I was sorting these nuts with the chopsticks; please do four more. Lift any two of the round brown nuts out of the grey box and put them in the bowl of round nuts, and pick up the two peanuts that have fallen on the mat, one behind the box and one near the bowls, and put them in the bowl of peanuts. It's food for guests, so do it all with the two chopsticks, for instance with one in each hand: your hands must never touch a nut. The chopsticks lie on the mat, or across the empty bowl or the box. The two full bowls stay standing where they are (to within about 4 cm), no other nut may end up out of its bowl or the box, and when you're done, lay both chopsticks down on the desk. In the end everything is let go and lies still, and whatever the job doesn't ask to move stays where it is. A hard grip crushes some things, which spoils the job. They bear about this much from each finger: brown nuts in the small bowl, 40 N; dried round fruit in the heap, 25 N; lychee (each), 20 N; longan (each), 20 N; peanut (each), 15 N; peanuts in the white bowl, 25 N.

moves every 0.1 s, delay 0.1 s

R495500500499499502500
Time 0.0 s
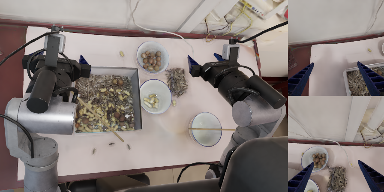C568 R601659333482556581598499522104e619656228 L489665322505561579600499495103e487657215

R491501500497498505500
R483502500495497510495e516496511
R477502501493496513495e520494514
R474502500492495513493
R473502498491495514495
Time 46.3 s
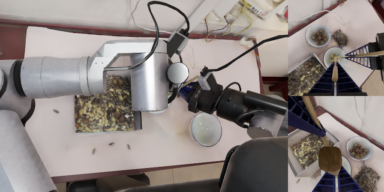C568 R574662304433559545558504581007e664630227 L564650308547580536581477446006e469604272

hold
hold
hold
R495496501501502500494 L495497503500502500500
R491492503501504499494 L490494506501504499500
R480487505501506499494 L480489512501507498500
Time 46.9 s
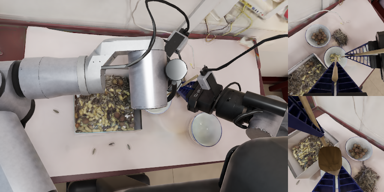C568 R573662305435559547560503580007e662632228 L562649308548580535579477444006e468605271

R473484509501508499494 L474486514501510499500
R478487505501505500494 L480489514501505499500
R477491506502505499494 L480494513501505498500
R471495510501508498494 L473496514501509498500
R469493508501505500494 L472497517500507499500
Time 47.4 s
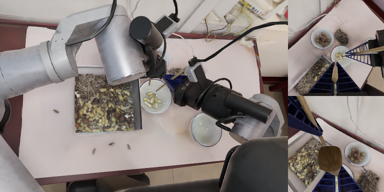C568 R563657310444560557572501570007e649640240 L551644314555578529568477431006e459602266

R470498509501505499494 L473500516500506499500
R469503512501508498494 L470502516501507499500
R468503509500506499494 L472503515500506499500
R471511505502505499494 L474510509502505499500e493511490
R472518504504505499494 L472517505504505499500e488515484
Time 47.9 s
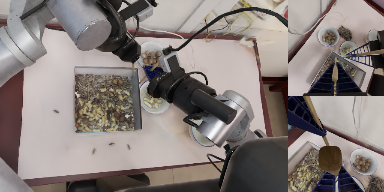C568 R547657315453560565580498560007e630646251 L538645321560577522557478421006e453603262

R479516498 L480514502502502500500
R488518496503501499494 L489515498503500499500
R492521497506501500494 L492519494505500499500
R491524492504500500494 L491522491504500500500
R496516496 L495512494503500500500
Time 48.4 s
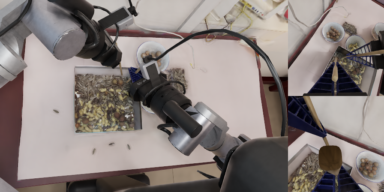C568 R539665315456554571582493556007e624650247 L529654321561575526554484418006e448608254

R497513497502500499494 L497510497502500500500
R499512499 L499510498503500500500
R498513497501499500494 L499511497
R499509500 L500509497
R500508500501500500494 L499507499501500500500
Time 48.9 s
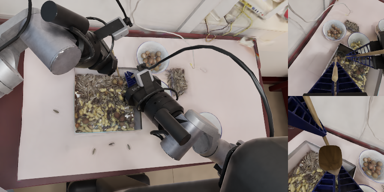C568 R538672314456552573582491556007e625652242 L528659319561574529554487417006e445611250

R500506500 L500506498
R501507499501500499494 L500506498
R501506500 L500506499501500500500
R501506500501500500494 L501506500
R501504500 L501504498
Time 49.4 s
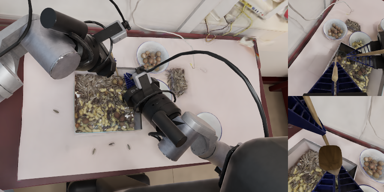C568 R538675314456551574582490556007e626652240 L528662319561573530555489417006e445612249

R500503499 L501502499
Re502498505
Re502498505
hold
hold
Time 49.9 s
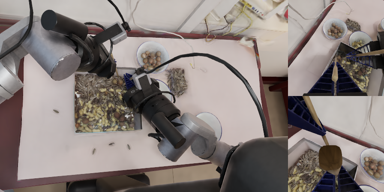C568 R538676314456551574582490556007e627652241 L528663319561573530555488417006e445613249

hold
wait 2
R500501501 L500502500500500500509
R501503501 L500504501
R501507501 L500507501
R501511501 L500510502
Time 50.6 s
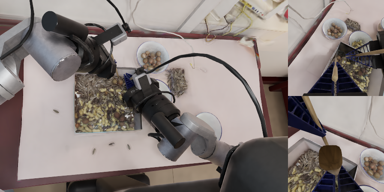C568 R538676314456550574582489556007e627652241 L528664319562573530554489417006e445613249

R501513500 L501512501
R501512501 L501512501
R500509502 L501508499
R500506502 L501505498
R498502502 L501502497
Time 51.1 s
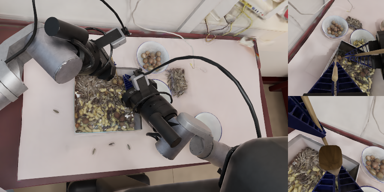C568 R538681315456551574582489556007e627652240 L529669319561573530554489417006e446616248

R497500503 L502500497
R498499503 L501500498
R499500502 L501500498
R499499501 L500500497
R498498501 L500499498
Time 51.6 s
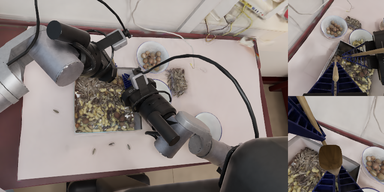C568 R538682316456551574582489556007e627652240 L530669318562573530554489417007e446616248

R499495500 L500496498
R499492499 L500493498
R499486499 L500487499501500500506
R499482499 L500482499
R499482500 L500483499
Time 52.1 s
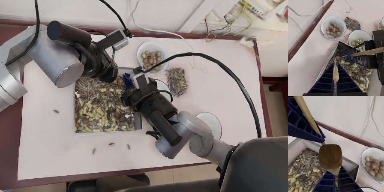C568 R538678315457551574582489556007e626652241 L530666317561573531554489417007e445614248

R499485500 L500486500
R499492500 L500492500
R499497501 L500496500
hold
hold
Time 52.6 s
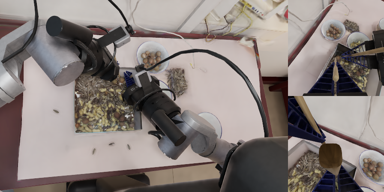C568 R538674315456551574582489556007e626651243 L530661317561573531554489417007e445612249

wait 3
R501491502499500500494 L502493502498500500500
R502484503497500500494 L503485505496500500500
R505468508494500501494 L506471512494501500500
R508458511492500501494 L509461516492501500500
R515457520495500501494 L517462525494500500500
R521465524495500501494 L523469529494500500500
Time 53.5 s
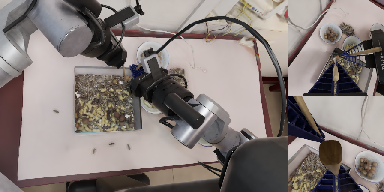C568 R541662318456559568582496557007e624647252 L533649322561576522553481418007e451607258

R528481527 L525484527496500500500
R528492528 L525495527
R528500525 L524502524
R527505523502501498494 L523506523502500499500
R527511523503501496494 L523512522503500497500e524512509
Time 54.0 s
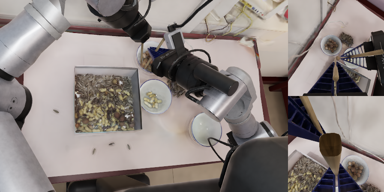C568 R553655331455560566582497558007e631641258 L547642335562576519553477418007e468603272

R525514521502501496494 L521515520502499497500e523514507
R523519519503501496494 L519519518503499496500
R521525516504500496494 L516525516504500496500
R517524511502500496494 L512525511502499497500
R513525508 L508526508501499498500
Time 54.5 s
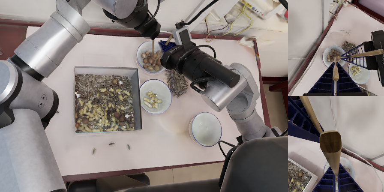C568 R565663341460559570581488557007e638641254 L557651344567570524551479417007e477609274

R510528508501500499494e500508487 L507528508
R509525504e499508488 L505525505
R506516501 L502516504
R504506499 L499508505
R503503497 L498505504
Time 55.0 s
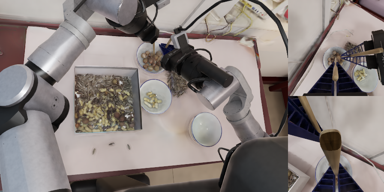C568 R569673344460558571581486557007e639643250 L560661347568569524551479417007e482613274

R503498497 L498499504
R503496497 L497496504
R502487497 L498487503
R501479497 L498479502
R500477499 L499477502
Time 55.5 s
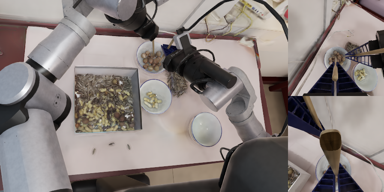C568 R570669343461559571581486557007e641642250 L559658348568569524551479417006e483612275

R500482500 L500481502
R500491500 L499491501
R501497500 L499497501
hold
hold
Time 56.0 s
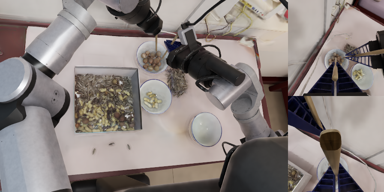C568 R570663343461558571581486557007e641640252 L560652349568569524551479417006e481609276

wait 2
R496497495500498501494 L495497496500497501500
R492492492500496502494 L492492491500495502500
R487486488500493504494 L488487483500494503500
R482482484500490505494 L484483478499492503500
R486486488501492504494 L487487482500494503500
R484490487500493503494 L486491480500494503500
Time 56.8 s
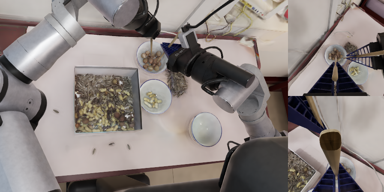C568 R564658337449556566575491566007e643639252 L553646342562572531562479425006e471607272

R479492482499491504494 L480493476499491504500
R478492482500491504494 L480493478499492504500
R477497482499492503494 L480495478500494503500
R474501479498491503494 L476499477499493503500
R473501479498491504494 L476501477499493504500
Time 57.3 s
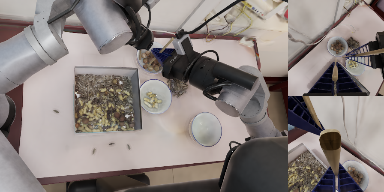C568 R553655328437554556565497576007e644639253 L542642331552576538574481436006e459605266

R473503480498491503494 L477502478499492504500e483502485
R472505480498490503494 L475504477499490503500e483504483
R478505484499491503494 L480504481499492502500
R482512489499489502494 L483511484499490502500
R481520491499485501494e494500505 L482519486499486502500
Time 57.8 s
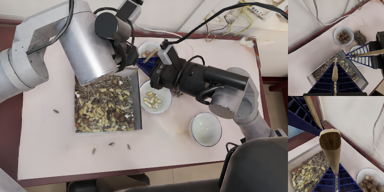C568 R540657318425551542550502587007e641640253 L530644320541580544585484451006e450605258

R490515498499492500494e495501503 L490514490499493501500
R494515502499494500494 L495516494500494500500
R493519502500490500494 L495519498501490500500
R496522503500491500494 L496521494499492501500
R499512503500496500494 L499511496499496500500
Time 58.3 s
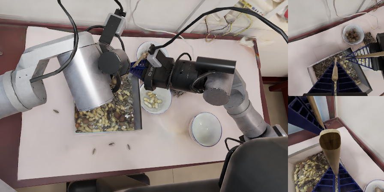C568 R534666317418550526531503595007e639639256 L525653317531580551593485468006e448608254

R500509502499498499494 L500509498500497500500
R498509501500496500494 L500511500500496500500
R498511501500496500494 L500512498499497500500
R499509501500497500494 L500509499500498500500
R498507501 L500508499500498500500
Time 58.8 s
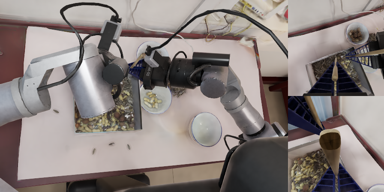C568 R534671317416551520525503597007e638639257 L524658317527581553595485474006e448611253

R499506501499499500494 L501506499
R499505500499498500494 L501505499500499500500
R499505501 L501506500500498500500
R499506501500498500494 L501507499
R499504500 L500505500
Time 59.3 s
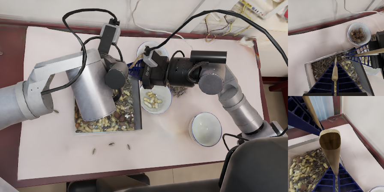C568 R534674318416551517522503597007e637639258 L524661317525581554596485477006e449613253

R500502500 L500503500
Le503505500
hold
hold
hold
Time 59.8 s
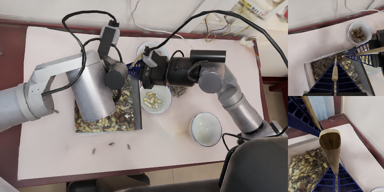C568 R534674318415551517521503598007e637639258 L524662316525581553596485477006e449615253

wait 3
R500502500 L501502500500499500500
R500504501 L501503500
R501509501500498500494 L501508498500498500500
R501512500 L501511499500497500500
R501513501499498500494 L502512497499498500509
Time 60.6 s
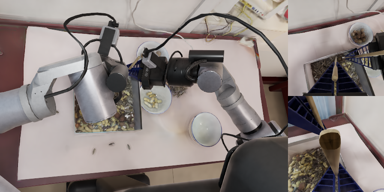C568 R534677318415550515519503598007e636639258 L524664317524580555597485480006e450616253

R500512501 L501511498499498500500
R500510502500499499494 L502509498
R498506501 L503506498500498500500
R497502501 L504503498
R498501501 L505502497
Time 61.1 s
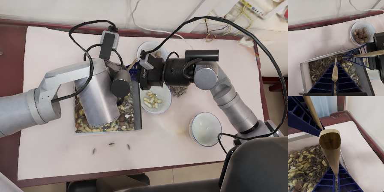C568 R533681318415551513516503599007e634640259 L525668316522580556597485484006e452619253

R498501502 L504500498
R498501502 L504499499
R499500501 L503499499
R500499501 L503499499
R500496501 L502496498
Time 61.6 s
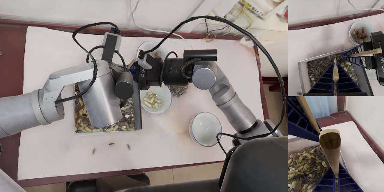C568 R532682318415551513516503599007e634640259 L526668316522580555598485484007e453620253

R500493500 L502493498
R500487500 L502487498500501500507
R500482500 L501482498
R501483501 L501482499
R501486501 L501486500
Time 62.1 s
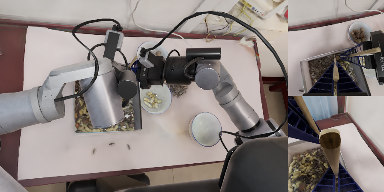C568 R532676317415551512516503599007e635639260 L527663315521581555598485483007e453618255

R501492501 L501492500
R500497501 L501497500
L501499499
hold
L501499499
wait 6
R502494501500503500494 L501495501500503500500
R503489501500505500494 L502490502500505500500
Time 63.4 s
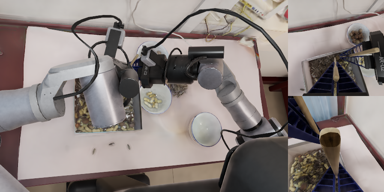C568 R532673318415551514518503598007e636638260 L527660315522581555597485482007e453616256

R504480501500510501494 L504479505500510500500
R506473501500514501494 L505472506500515500500
R507467500501515501494 L506467511501515499500
R508466501501516500494 L508467512501515499500
R514473508501512500494 L514473518501512499500
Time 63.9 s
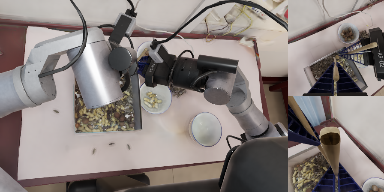C568 R536661320421551534541504591007e640638257 L530648317535581547590485459007e452609258

R519480514501508501494 L520480523501508500500
R516491512500505500494 L515490514500504500500
R517498514 L515499514e518505513
R523502520501500499494 L522504520500501499500e524508516
R526502525 L524503522
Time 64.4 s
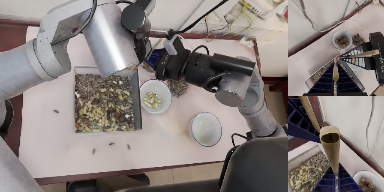C568 R545654326424551542550503587007e644636257 L539641326540580544585485449007e459606266

R523508522503501496494 L520510520502500496500
R524514523505501493494e502499499 L520518520505500494500
R518514517504501494494e500501499 L514520513503500495500
R515520513503501495494 L510524509503500495500
R514527513505501494494 L510530510505500494500
